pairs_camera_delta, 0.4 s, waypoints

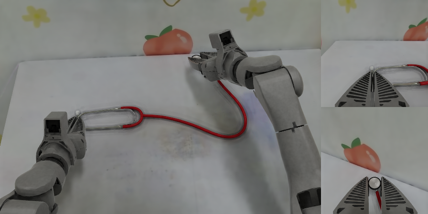R 113 -150 1032, -36 -25 90, 89 -38 25, 34. L -234 40 935, -1 -37 93, 100 -1 1, 5. Camera 828, 0 -55 -84

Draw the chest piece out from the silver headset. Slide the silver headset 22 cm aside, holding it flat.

R: position x=+0 y=+0 z=+0 rotation rx=+0.0 ry=+0.0 rz=+0.0 grip=-34 | L: position x=-102 y=+24 z=-9 rotation rx=-0.1 ry=-1.9 rz=-3.0 grip=-5
